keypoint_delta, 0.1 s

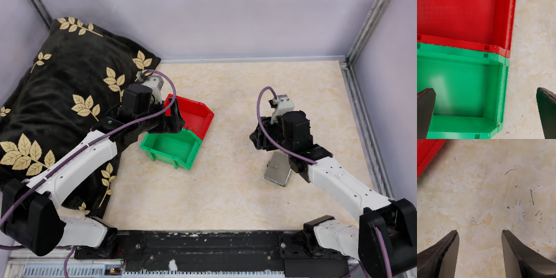R 122 811 473, -44 50 75, 90 31 32, 38. L -152 763 499, 35 63 70, 93 -27 -23, 84. Camera 953, -4 87 49, 100 4 0

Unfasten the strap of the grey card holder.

R524486500482517464466503484
